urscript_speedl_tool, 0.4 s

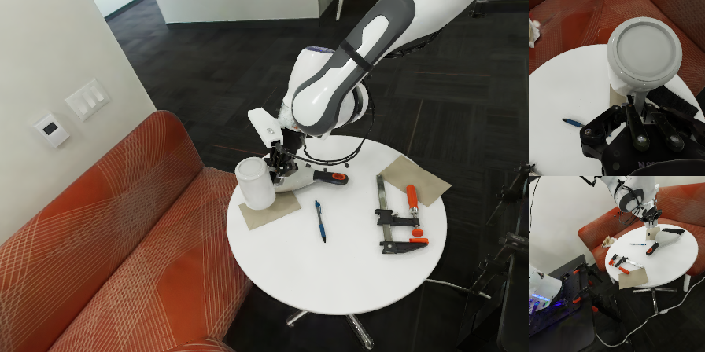R -85 590 547, -43 88 -17, -36 1 93, 14. Camera 703, -14 72 68, 98 19 0

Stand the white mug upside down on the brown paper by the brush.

speedl(in_tool([-0.032, -0.002, 0.058, 0.00, 0.00, 0.00]), a=5)
rq_move(255)
